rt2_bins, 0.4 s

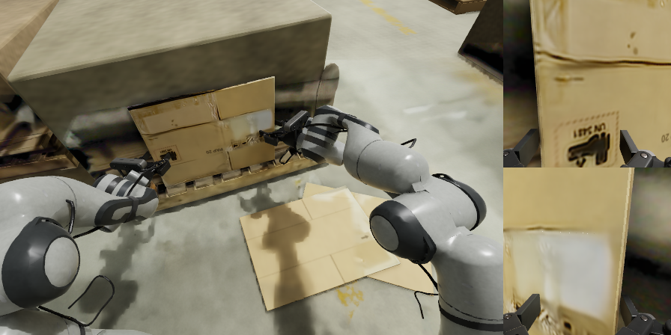R 796 35 317, 63 77 -11, 77 -63 -6, 88. L 645 458 318, 98 -19 -11, -18 -98 7, 88. Camera -15 7 1012, 64 9 -76, 5 -100 -7

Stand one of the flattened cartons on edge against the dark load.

0 131 129 124 128 128 128 0 130 129 124 128 128 128 1
